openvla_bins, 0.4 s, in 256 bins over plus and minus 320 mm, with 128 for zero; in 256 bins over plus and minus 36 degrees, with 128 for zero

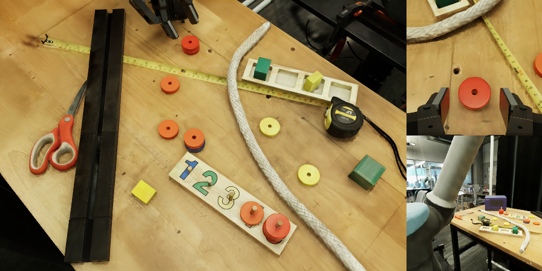R -42 -219 656, 45 74 50, -70 64 -32, 46. Camera 538, -1 -46 -89

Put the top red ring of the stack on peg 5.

129 130 130 128 128 128 138
